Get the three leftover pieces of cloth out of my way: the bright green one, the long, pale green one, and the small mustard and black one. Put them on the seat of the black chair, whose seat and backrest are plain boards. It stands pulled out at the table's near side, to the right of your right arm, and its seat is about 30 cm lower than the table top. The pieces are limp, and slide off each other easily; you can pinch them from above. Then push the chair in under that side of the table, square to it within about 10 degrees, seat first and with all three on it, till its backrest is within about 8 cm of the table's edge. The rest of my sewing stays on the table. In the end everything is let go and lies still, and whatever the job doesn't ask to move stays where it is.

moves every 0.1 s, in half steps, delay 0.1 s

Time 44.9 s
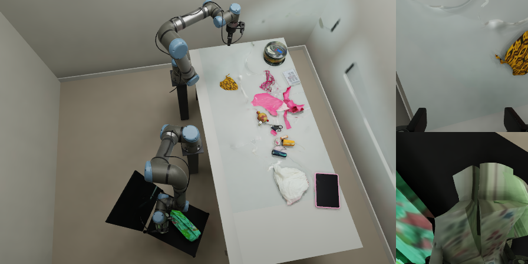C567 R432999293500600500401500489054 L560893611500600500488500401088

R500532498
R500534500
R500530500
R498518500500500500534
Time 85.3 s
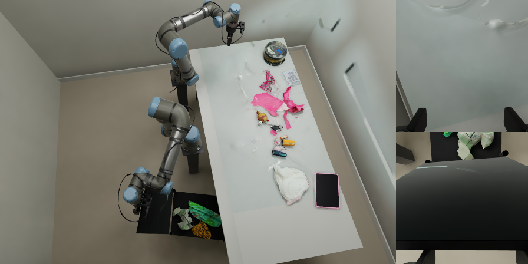C567 R409914311499600500487500401088 L560893611500600500488500401088

R530500491
R526500489500496498500
R528500487
R532500481
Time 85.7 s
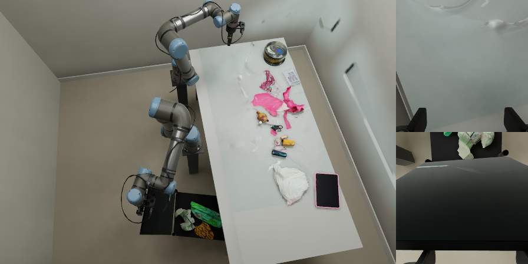C567 R413914309499600500489500401088 L560893611500600500488500401088

R532500481500496500500
R530500481
R532500481500496500500
R530500481500496498500
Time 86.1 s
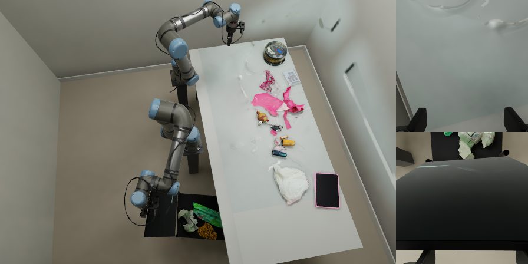C567 R418914306499600500491500400088 L560893611500600500488500401088

R526500483
R524500483
R526500481500496500500
R531500477
